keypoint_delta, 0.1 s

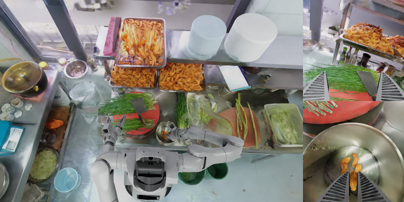R 180 1524 471, -25 93 28, 74 0 68, 17. L -227 1231 509, 6 38 92, 95 -30 6, 119. Camera 1602, 2 89 46, 100 -2 0

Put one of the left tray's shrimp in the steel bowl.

R499509495503501503496501497
